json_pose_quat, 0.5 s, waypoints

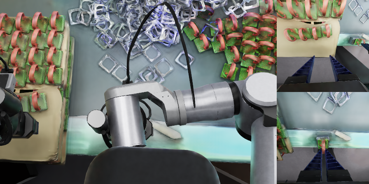R 200 18 90, 1 0 -100, 5 -100 0, 11. L 191 273 202, 0 0 -100, 5 -100 0, 55. Camera 138 -8 1127, 17 1 -99, 4 -100 0
{"right": {"position": [0.200, 0.018, 0.090], "rotation": [0.002, -1.000, -0.025, -0.003], "gripper": 0.011}, "left": {"position": [0.191, 0.273, 0.202], "rotation": [0.000, -1.000, -0.023, 0.001], "gripper": 0.055}}

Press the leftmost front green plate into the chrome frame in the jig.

{"right": {"position": [0.198, 0.018, 0.078], "rotation": [0.001, -1.000, -0.017, -0.001], "gripper": 0.000}, "left": {"position": [0.190, 0.274, 0.202], "rotation": [0.000, -1.000, -0.022, 0.000], "gripper": 0.056}}
